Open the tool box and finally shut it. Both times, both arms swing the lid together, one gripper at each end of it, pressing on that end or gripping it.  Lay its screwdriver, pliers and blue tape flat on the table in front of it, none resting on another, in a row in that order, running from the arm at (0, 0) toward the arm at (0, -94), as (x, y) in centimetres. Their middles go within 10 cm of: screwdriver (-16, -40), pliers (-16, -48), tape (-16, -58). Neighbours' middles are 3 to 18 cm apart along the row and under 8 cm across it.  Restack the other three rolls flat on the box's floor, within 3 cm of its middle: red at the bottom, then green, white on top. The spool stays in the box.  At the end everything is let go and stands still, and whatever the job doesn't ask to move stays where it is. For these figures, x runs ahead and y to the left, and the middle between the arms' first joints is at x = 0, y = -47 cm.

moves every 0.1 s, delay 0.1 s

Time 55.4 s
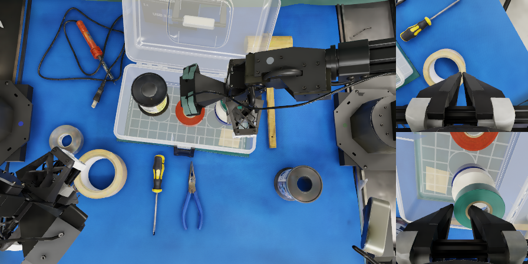C579 R527646290503600501496500600020 L453626241525596484442501418000

R461507495
R460511493
R461511492
R465510492
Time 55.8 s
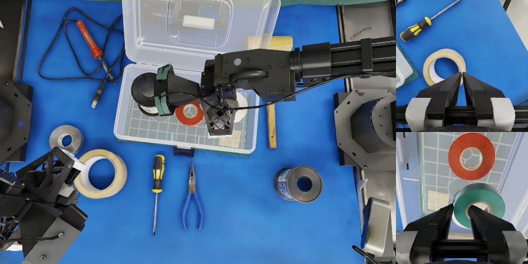C579 R516649290503600501496500600020 L453626241525596484442501418000

R474505493
R479504494
R482504495
R483504494
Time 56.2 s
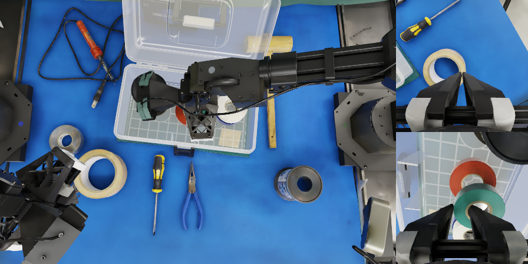C579 R508655289504600501496500600020 L453626241525596484442501418000

R484501494
R487497494501500503490
R491497495501500503490
R493499495
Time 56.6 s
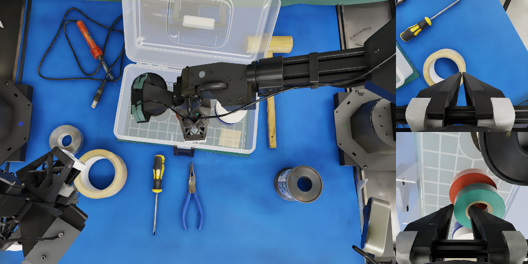C579 R506657289504600501496499600020 L453626241525596484442501418000

R493499495
R495500495
R496502495
R496499495
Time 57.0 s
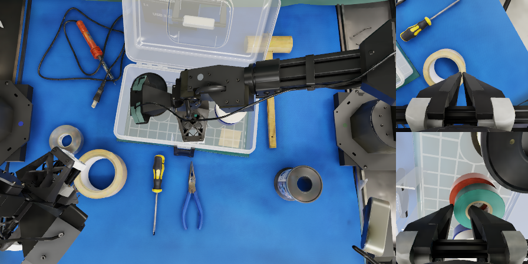C579 R505659289502600501496499600020 L453626241525596484442501418000

R497498495
R497498495
R498498495
R498498495
R498498495
R498498496
R498498496
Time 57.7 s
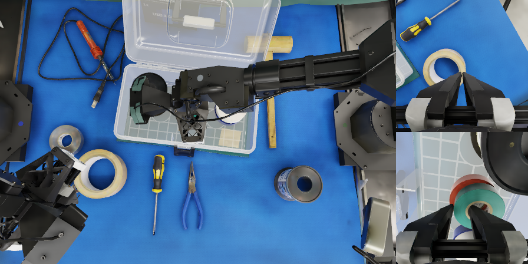C579 R504659289502600501496499600020 L453626241525596484442501418000

R499498495
R499498496
R499498496
R499498497
R500499497
R500499497
R500499497
R500499497
R500498498
R500499498
hold
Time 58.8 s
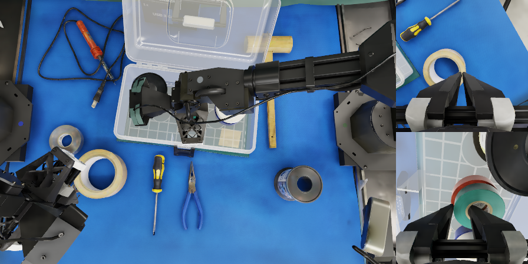C579 R504659288501600502496499600020 L453626241525596484442501418000

R500499502
R500499505
R500499505
R500499505
R500499505500501500526
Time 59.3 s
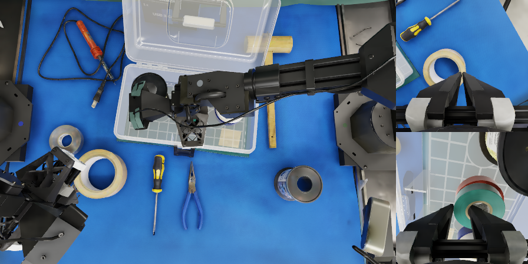C579 R504659286501600501495499600020 L453626241525596484442501418000

R500499504500501500526
R500499503500500500520
hold
hold
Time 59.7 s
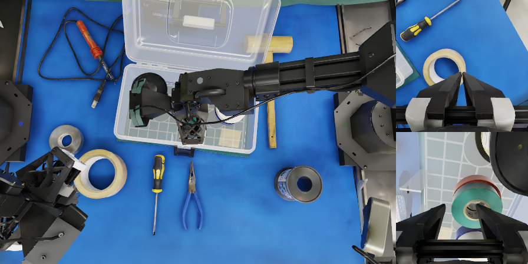C579 R504659287501600501496499600044 L453626241525596484442501418000

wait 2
R500491500
R499484500
R498474500
R495466500
